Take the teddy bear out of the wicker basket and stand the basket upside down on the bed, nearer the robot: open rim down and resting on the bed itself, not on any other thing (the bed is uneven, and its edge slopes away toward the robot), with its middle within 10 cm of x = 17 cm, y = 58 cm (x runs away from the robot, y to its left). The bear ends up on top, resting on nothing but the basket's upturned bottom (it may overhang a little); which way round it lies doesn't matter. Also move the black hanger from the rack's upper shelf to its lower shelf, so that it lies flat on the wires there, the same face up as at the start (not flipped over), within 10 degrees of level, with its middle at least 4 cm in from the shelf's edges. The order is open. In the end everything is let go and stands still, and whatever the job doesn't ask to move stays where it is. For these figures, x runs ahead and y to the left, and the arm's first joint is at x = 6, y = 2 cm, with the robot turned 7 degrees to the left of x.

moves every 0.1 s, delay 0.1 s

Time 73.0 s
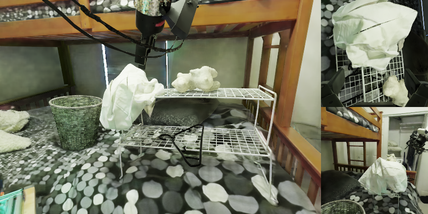C517 R483507400484573567530439574089e391453294

R449503495495504507500
R450504496493505507500
R449504497492507507500
R446505500490508507500
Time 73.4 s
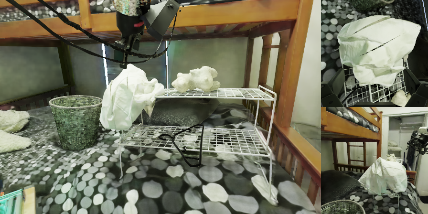C517 R470507401482574565536444574089e384455289

R454505499491507505500
R454506499491508505500
R454506500490509505500
R450506501489510505500
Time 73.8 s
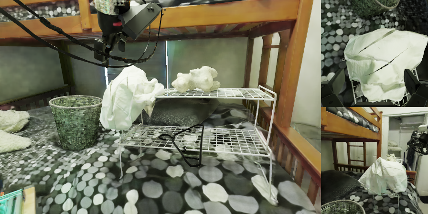C517 R457507404481577561544451576089e377456287

R458506500490509504500
R458506500490509504500
R457507500489510504500
R453507501489511505500
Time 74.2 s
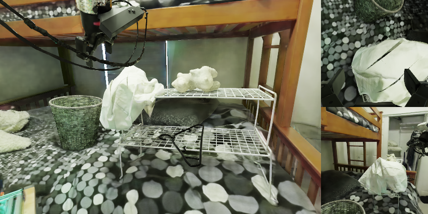C517 R444507408481581556551459576089e372458286

R460506499490509504500
R459506499490509505500
R458507501491509506500
R454507504490509507500
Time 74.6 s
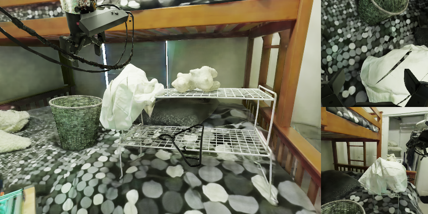C517 R433508411482584551558467575089e368459286

R460507502492508506500
R460508505493507506500
R460509507494506507500
R456511511494506508500
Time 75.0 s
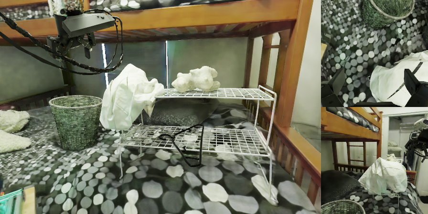C517 R421510415480586547564475573089e366459286

R463509509494505507500
R463511513495504507500
R463513517496503508500
R461516522497503509500
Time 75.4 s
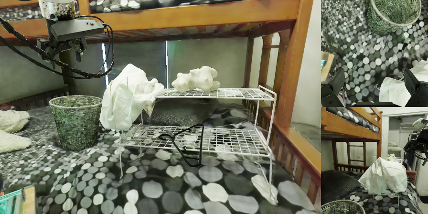C517 R410512420475586544567482572089e366458287

R469515520497503507500
R471517523499502507493
R471518526500501508493
R468520530501500509495
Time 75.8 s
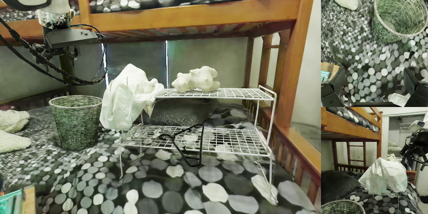C517 R401515426469584544568487572085e368456290

R473518525500500507500
R474520527501498507500
R475521529503497508500
R473523533505495509500
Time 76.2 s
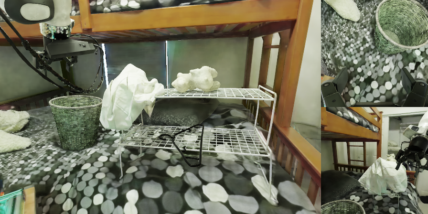C517 R393520435461580546569492572082e373453294

R479521527504495507500
R479522528504495507493
R479522530505494508493
R476522534506493509495
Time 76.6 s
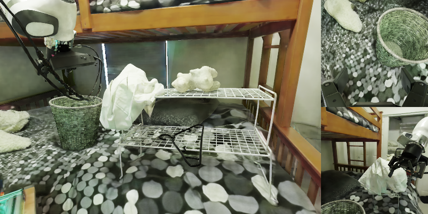C517 R386525443453574549567494574078e379450302

R480518530505494507500
R480519532505494507500
R479519535506494507500
R476520538507493508500
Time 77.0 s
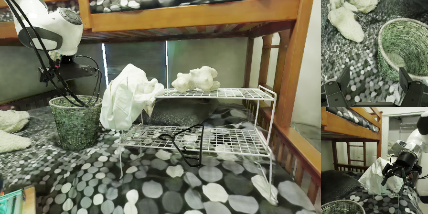C517 R379532451444566551564495577076e384448312

R480518533505494506500
R480523532504495504495
R478525532503495503495
R475527532504496503500
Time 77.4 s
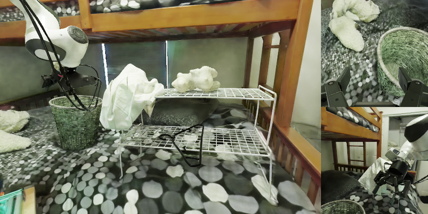C517 R373538459438559552561495579073e387446324

R478524527503496502500
R480524524502497501500
R483521520
R484518517
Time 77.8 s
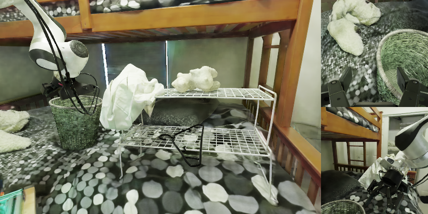C517 R368546466435556552560495580071e387447335

R485515514
R486512512
R488509511
R489507510
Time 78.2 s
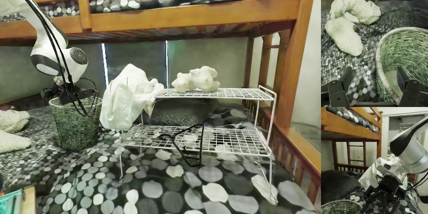C517 R365551469435555552560495580071e386448341

R489506509
R489506508
R489506508
R490504507
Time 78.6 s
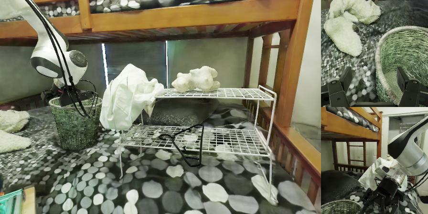C517 R363553471435555552560495580071e386448344

R491502506
R492500505
R493499504
R493498503
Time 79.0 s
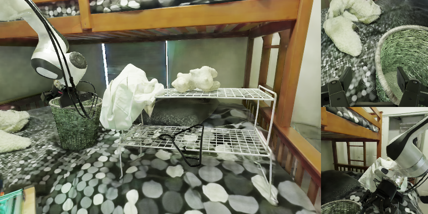C517 R363555471435556552560495580071e386449346

R494498503
R494499503
R496500502
hold
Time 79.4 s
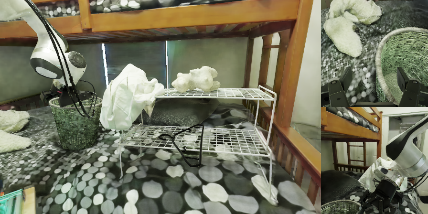C517 R361554472435555551559494581071e386449346

hold
hold
hold
hold
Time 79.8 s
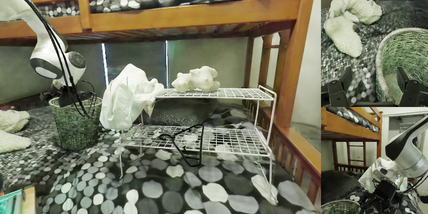C517 R361554472435556551558494581071e385449347

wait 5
R495508504
R489515508
R488517509
R485519511
R485518512
R486515513
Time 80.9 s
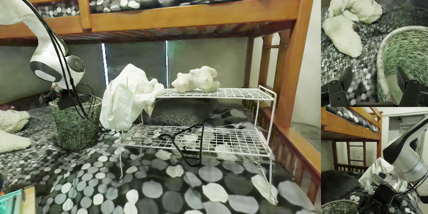C517 R358558474434555551558494581071e385450350

R489512511
R491509510
R492507509
R492506508
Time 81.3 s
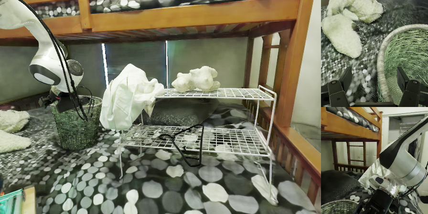C517 R355562476434556551558494581071e384451355

R491506507
R491507507
R492506506
R494504505
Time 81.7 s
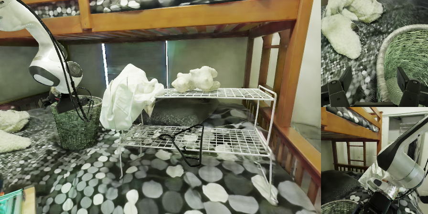C517 R353563478434556551558494581071e383452357

R496502504
R497501503
R497500502
R497501501
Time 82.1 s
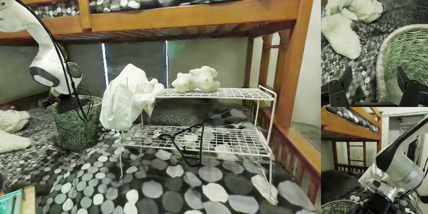C517 R353564479434556551558494581071e383453358

R497501501
R498501501
hold
hold
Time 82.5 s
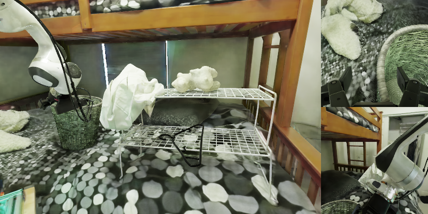C517 R352564479434556551558494581071e383453358

hold
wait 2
R501500499500499500460
R501500499500499500460
R500500499500500500460
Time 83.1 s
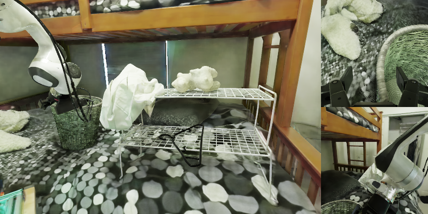C517 R352564479435556551558494581064e383453358

R500500499500500500460
R501500499500500500460
R501500499500500500460
R500500499500500500468
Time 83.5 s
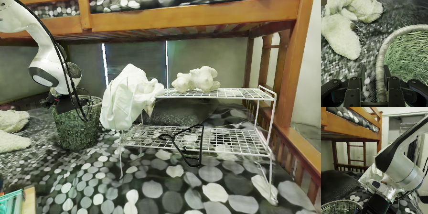C517 R352564479435556551558494581027e383453358

R500500499500500501478
R500500499499499501486
R500500499499499501487
R500500499499499501487
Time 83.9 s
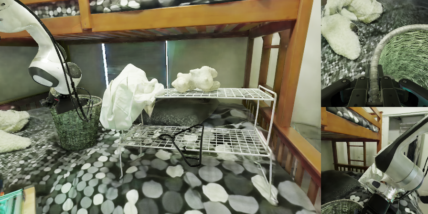C517 R352564479435556551558494581014e383453358

hold
hold
hold
hold
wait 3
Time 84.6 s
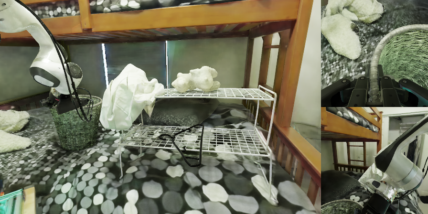C517 R352564479434555551558494582014e383453359

hold
R498486502494507503490
R497473503489513506490
R497460505486518509490
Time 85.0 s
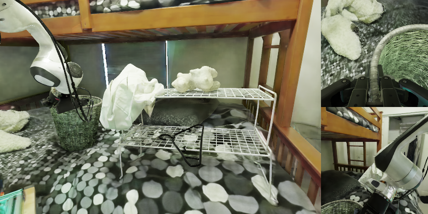C517 R352563480434556550559498580014e383453358

R496452503485521509490
R496448502485522511490
R496446502486522511490
R498450502488522512490
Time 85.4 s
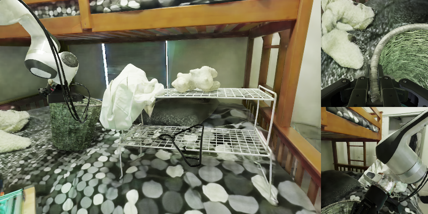C517 R351554482437557552572518567014e382451354

R500455503489522513490
R501462503490522514490
R501468503490522515490
R501473504491522516490
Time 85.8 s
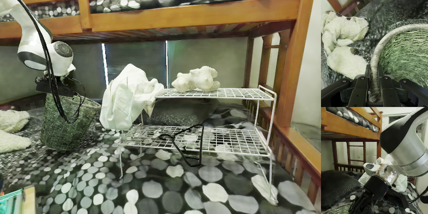C517 R350544484440556556579538547014e382449349

R500476504492522517490
R500480504493522518490
R501482504493521519490
R502487503494521520490
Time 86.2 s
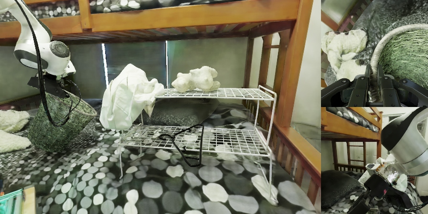C517 R350542486441552562578556527014e382449348

R502491502494520521490
R503498501494519521490
R503502500495517520490
R502502500496513516490
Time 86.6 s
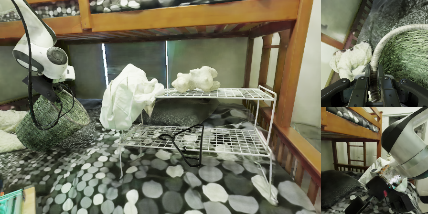C517 R351541487443545569568573509014e382449348

R502501499498511515490
R503499500499510514490
R503499500499510515490
R504499500500509514490
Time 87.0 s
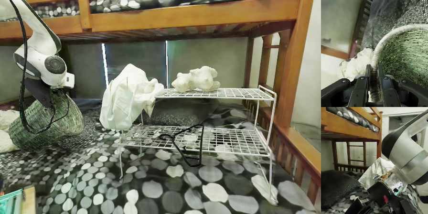C517 R351544487445540573557582499014e382450350

R503497499500506510490
R503495499501504506490
R503492499502503503490
R503490499502503503490
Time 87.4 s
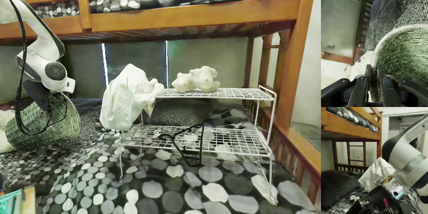C517 R351546488445537575550586495014e382450351

R502489498502503503490
R502489498502502502490
R502490498502502502490
R502491497
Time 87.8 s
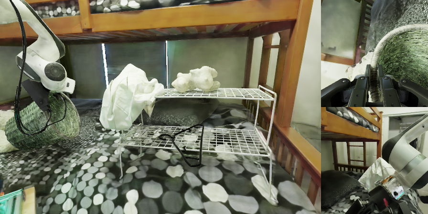C517 R351546488445535576549587494014e382450351

R502493496
R501495496
R500498496
R500500498
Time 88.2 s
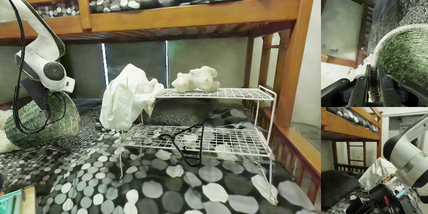C517 R352544488446534577547588495014e382450350

hold
R500502500
hold
hold
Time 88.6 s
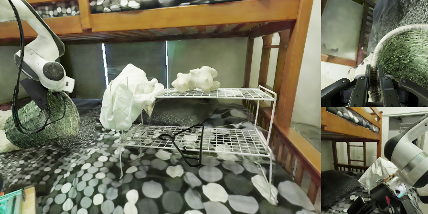C517 R352544487446534577548588495014e382449349

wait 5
R501506502499504507490
R503511503498507515490
R505516502498510521490
R507521501497510523490
R508521501496510525490
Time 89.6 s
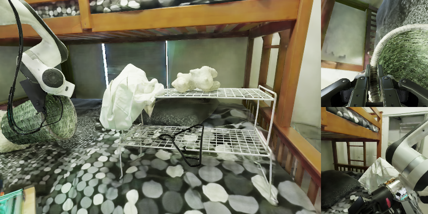C517 R353545487447526581534594492014e383450350

R508519501496510526490
R508516500496509528490
R507515499496508529490
R507519498496507530490
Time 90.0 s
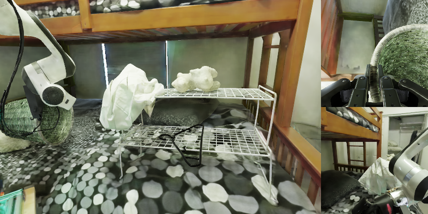C517 R356549487451514586510599490014e383451355

R508524497496507531490
R508531497496506531490
R508536496497505532490
R508541496497504532490
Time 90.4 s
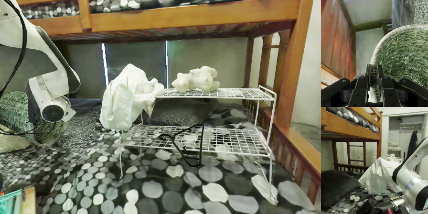C517 R360554486457501590482598490014e383454362

R508545497497503533490
R507548497498501533490
R505550497498500534490e518547559
R505547499497499529490e522544550
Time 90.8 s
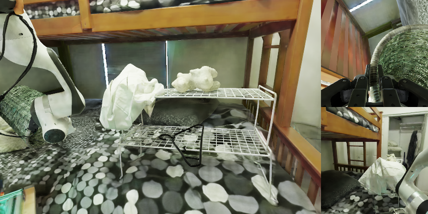C517 R364564484463488592455589494014e385462374

R507543502495499525490
R508537505494498522490
R506532505494497521490
R499522505496496516490e520523517
